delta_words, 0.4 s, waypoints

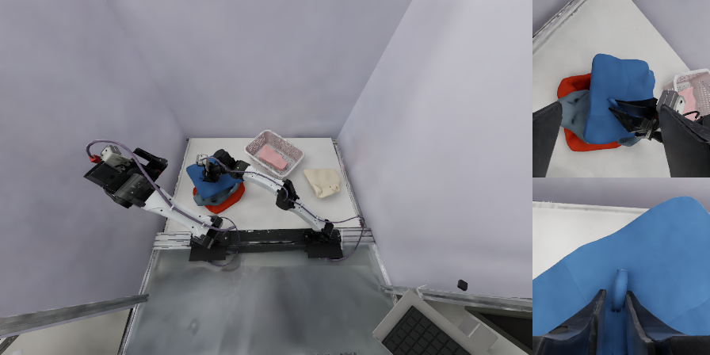R -311 764 444, -93 35 -8, -9 -1 100, 16. L -408 535 353, -29 44 85, 69 -52 50, 87. Camera 955, 2 86 51, 100 -3 0

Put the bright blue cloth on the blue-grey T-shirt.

R left 15 down 37 near 15 tipright 1 close 16 L right 0 open 1
